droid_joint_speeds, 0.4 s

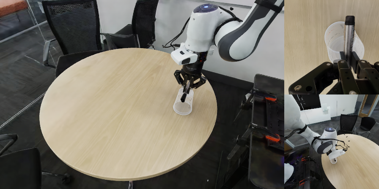R joints -29 26 24 -139 -31 160 -68, 473 2 129, 0 0 -100, -100 0 0, 16. Camera 409 586 658, 31 -64 -71, -90 -43 -1

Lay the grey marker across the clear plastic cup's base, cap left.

[0.00, 0.01, 0.00, 0.01, 0.00, 0.00, 0.00, 0.95]
